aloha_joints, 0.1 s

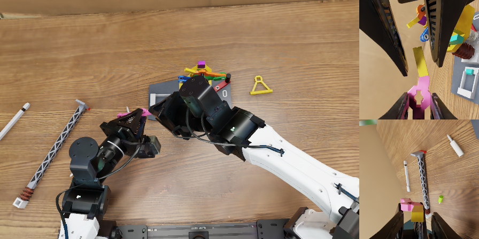R joints 44 88 66 -16 -18 87, 289 101 217, 33 75 -58, -39 -45 -80, 27. L joints -7 44 19 10 24 71, 287 142 207, 82 -52 -24, -41 -24 -88, 22. Camera 34 27 900, 33 2 -94, -4 -100 -4
[-0.116, 0.775, 0.323, 0.178, 0.425, 1.237, 0.23, 0.764, 1.539, 1.146, -0.283, -0.319, 1.526, 0.29]

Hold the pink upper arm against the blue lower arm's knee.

[-0.116, 0.775, 0.322, 0.180, 0.425, 1.239, 0.00, 0.764, 1.539, 1.147, -0.284, -0.319, 1.526, 0.00]
